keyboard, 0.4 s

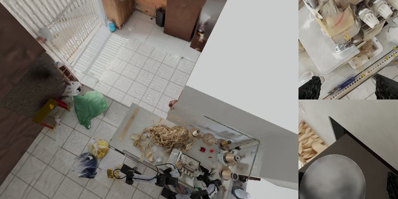R 499 1720 -97, -35 52 77, -36 69 -63, 86. L 205 1524 -109, 47 84 26, 47 2 -88, 59. Camera 1762, 0 94 35, 100 0 0

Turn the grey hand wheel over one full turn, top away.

-
